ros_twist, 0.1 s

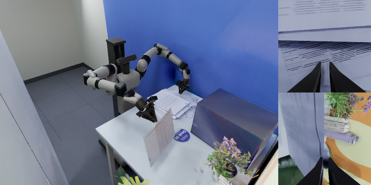R 623 -244 288, 78 20 -59, 58 15 80, 8. L 335 355 49, 1 -43 -90, -100 -4 1, 12. Base. Camera 1099 -742 933, -64 52 -56, 64 77 0

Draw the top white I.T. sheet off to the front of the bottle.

right_twist: {linear: {x: 0.082, y: -0.016, z: -0.057}, angular: {x: 0.03, y: 0.02, z: -0.17}}
right_gripper: {position: 0.000}
left_twist: {linear: {x: -0.001, y: 0.004, z: 0.065}, angular: {x: 0.02, y: -0.08, z: 0.01}}
left_gripper: {position: 0.020}
cmd_vel: {linear: {x: 0.000, y: 0.000}, angular: {z: 0.00}}
